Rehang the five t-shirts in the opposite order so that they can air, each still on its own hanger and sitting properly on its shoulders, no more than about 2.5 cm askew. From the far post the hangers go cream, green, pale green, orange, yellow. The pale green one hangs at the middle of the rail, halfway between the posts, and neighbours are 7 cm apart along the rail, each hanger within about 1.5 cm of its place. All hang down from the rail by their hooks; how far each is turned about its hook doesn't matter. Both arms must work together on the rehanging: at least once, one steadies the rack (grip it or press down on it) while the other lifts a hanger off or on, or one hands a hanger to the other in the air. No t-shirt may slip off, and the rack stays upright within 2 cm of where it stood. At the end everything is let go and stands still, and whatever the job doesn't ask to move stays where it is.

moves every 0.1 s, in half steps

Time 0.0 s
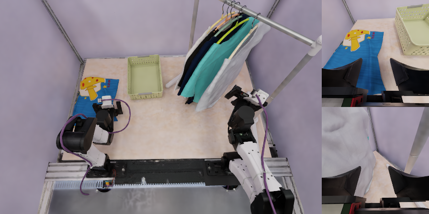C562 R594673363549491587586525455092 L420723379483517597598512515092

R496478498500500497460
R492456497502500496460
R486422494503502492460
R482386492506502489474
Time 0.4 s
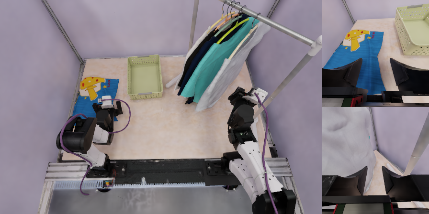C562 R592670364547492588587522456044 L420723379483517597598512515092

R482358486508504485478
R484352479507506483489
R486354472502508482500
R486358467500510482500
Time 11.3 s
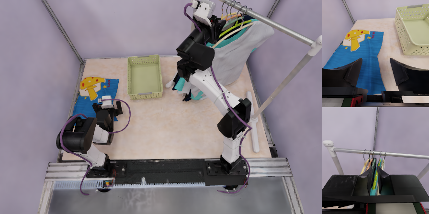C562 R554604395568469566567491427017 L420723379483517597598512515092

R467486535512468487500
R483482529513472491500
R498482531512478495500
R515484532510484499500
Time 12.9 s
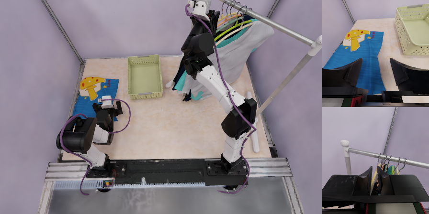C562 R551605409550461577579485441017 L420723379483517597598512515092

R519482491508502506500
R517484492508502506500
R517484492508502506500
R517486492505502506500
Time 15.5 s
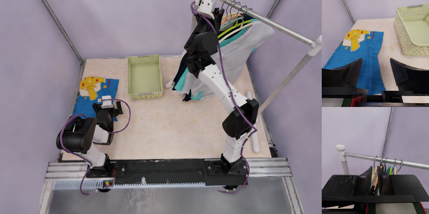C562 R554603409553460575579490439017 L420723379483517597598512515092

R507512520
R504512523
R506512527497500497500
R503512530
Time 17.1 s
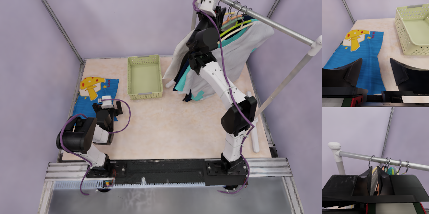C562 R557605414553460575578488438017 L420723379483517597598512515092

R499496496
R502496496
R502496496
R502496496
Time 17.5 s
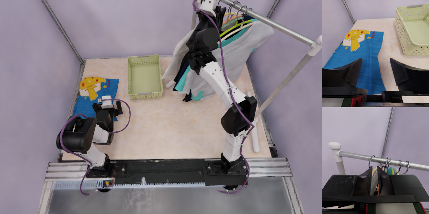C562 R557605414553460575578488438017 L420723379483517597598512515092

R502496496
R502496496
R502496496
R502498496
R502498496
hold
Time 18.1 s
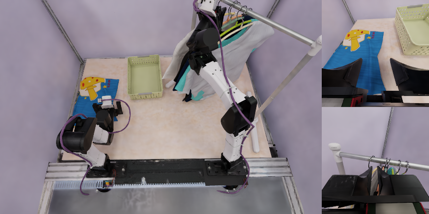C562 R557604414554460574578489438017 L420723379483517597598512515092

hold
hold
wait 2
R494500487
R486498475
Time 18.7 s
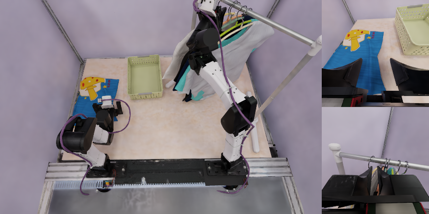C562 R557605414553460574578489438017 L420723379483517597598512515092

R487498477
R484494474
R490486474500502503500
R493486474499504501500
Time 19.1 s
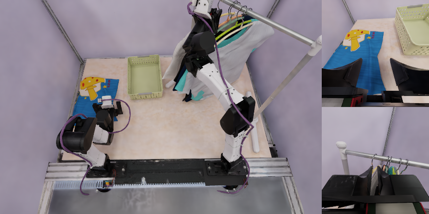C562 R553605412552460575578487439017 L420723379483517597598512515092

R496486477
R498486486499506501500
R502484493497506503500
R500484500497506503500
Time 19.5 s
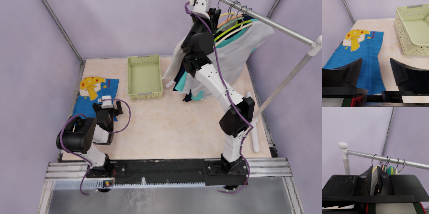C562 R552603410553460575577487438017 L420723379483517597598512515092

R492494509496506501500
R485512519490504498500
R482524524488502495500
R486526520488502495500
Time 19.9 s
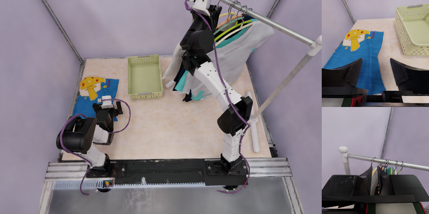C562 R551601410554460574577488437017 L420723379483517597598512515092

R494518514492502497500
R495512510493502498500
R495512510493502498500
R495512510493502498500
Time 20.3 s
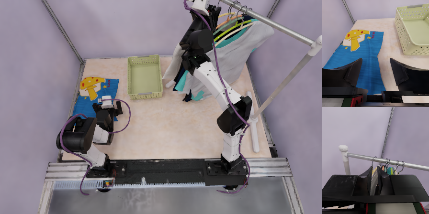C562 R551602411554461574576486437017 L420723379483517597598512515092

R494510508
R497508505
hold
hold
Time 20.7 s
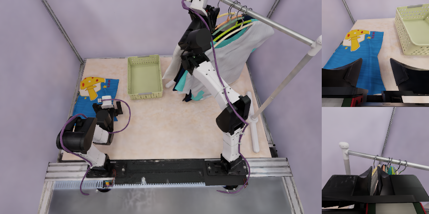C562 R550603412554462575576483437017 L420723379483517597598512515092

R500496497
R500496497
R500496497
R501496499
R503496497
R503496497
R501496499
R501496499
R501496499
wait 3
R503500506
R502502511
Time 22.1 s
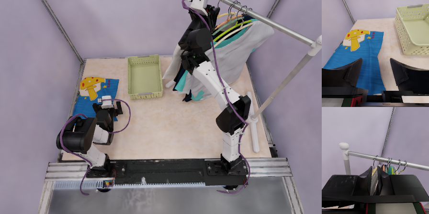C562 R550603412554462575576484437017 L420723379483517597598512515092

R505504517
R506510524
R505516530499498499500
R508516533
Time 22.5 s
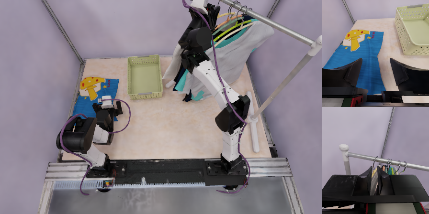C562 R551602412555462574576485437017 L420723379483517597598512515092

R507512529
R508508527
R506508527
R503508524
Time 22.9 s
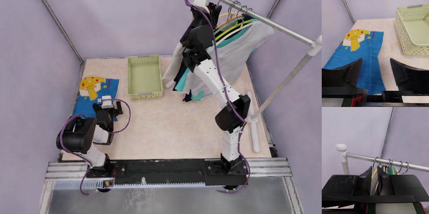C562 R553603414555462574576485436017 L420723379483517597598512515092

R502510523
R496510520
R496508517
R496508517
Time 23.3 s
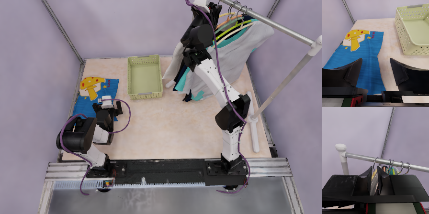C562 R553603415555462574576485436017 L420723379483517597598512515092

R496508517
R498508515
R499506511
hold
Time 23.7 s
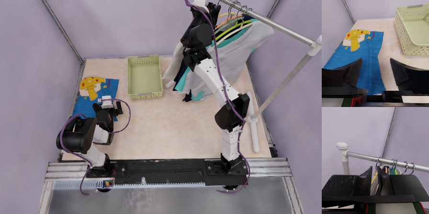C562 R552604417554462575576484438017 L420723379483517597598512515092

hold
R500496497
R502496496
R502498496
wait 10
R500498497500500500482
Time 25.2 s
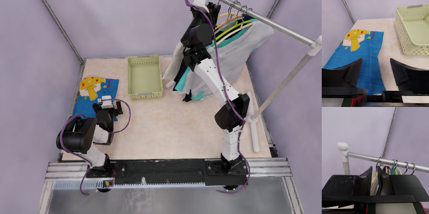C562 R552604417553462575577484438014 L420723379483517597598512515092

R500500497500500500482
R501500499500500500489
R501500499500500500495
R501500499500500500495
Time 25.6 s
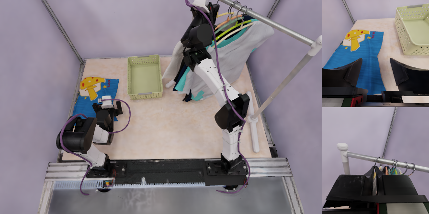C562 R552604417553461575577485438006 L420723379483517597598512515092

R501500499499500499495
R496488496500500497495
R490478495502500493495
R486466491503500492495
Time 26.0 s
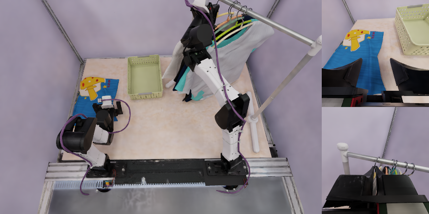C562 R552604417553461575576484438006 L420723379483517597598512515092

R485456489506500489495
R474446486509500489495
R464446484509498486495
R457456485508498488495
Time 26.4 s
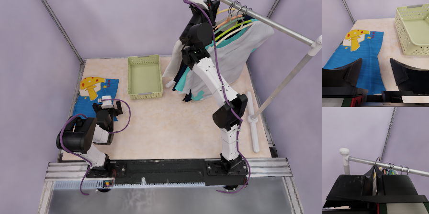C562 R550599415553459574575483437006 L420723379483517597598512515092

R461468486506498489495
R468472488508498491495
R474476489507498493495
R478474487509498495495
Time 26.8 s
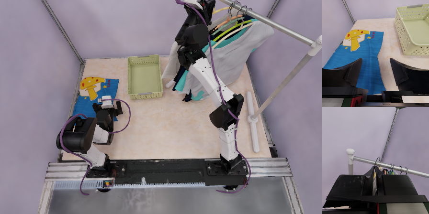C562 R546598415551457575575479437006 L420723379483517597598512515092

R477472486510498496495
R478474485511498498495
R482478489509498498495
R488482492509500498495
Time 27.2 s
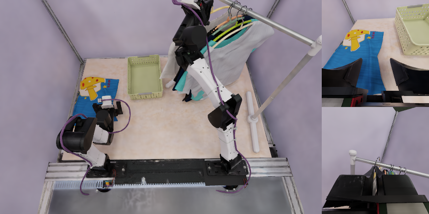C562 R544596413550456574575479437006 L420723379483517597598512515092

R492482494509500498495
R493484495507500499495
R493484495507498499495
R495484494507498499495
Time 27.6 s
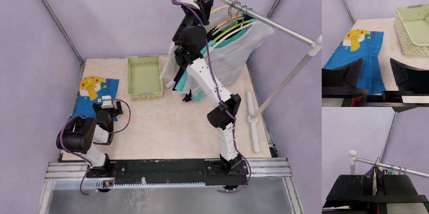C562 R544596413551455574574480436006 L420723379483517597598512515092

R493486495507498499495
R493488498506498497495
R494492500
R496494501
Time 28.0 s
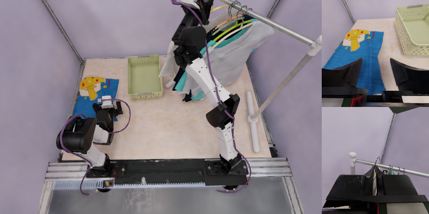C562 R543595412551454573575482436006 L420723379483517597598512515092

R496496501
R496498501
hold
hold
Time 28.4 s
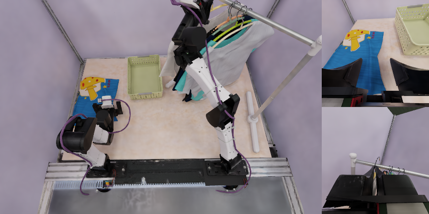C562 R543594412550453573575482436006 L420723379483517597598512515092

hold
hold
hold
hold
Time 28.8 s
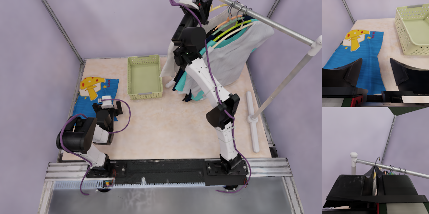C562 R543595413549453573575480437006 L420723379483517597598512515092

R503498497
R503496497
R504494496
R504494496
R504494496
R503496497
R503494497
R482496489498496504495
R461496481498490507495
R435498469495484510495
